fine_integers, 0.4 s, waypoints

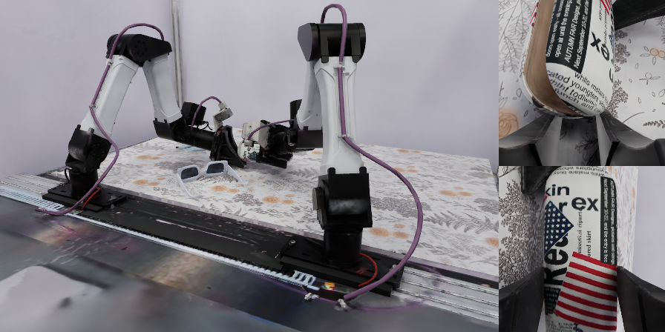R 383 4 61, 36 87 -33, 49 12 87, 61. L 378 88 18, 28 -94 -20, -96 -29 2, 29. Camera -578 -427 383, 84 43 -33, 46 -89 0
38272,373,6062,-10021,-23461,-18150,6107,37781,8774,1761,15936,-11727,12820,2890

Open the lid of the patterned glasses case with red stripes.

38087,435,5840,-10052,-23448,-17970,2074,38156,8842,1886,15976,-11774,13041,8033
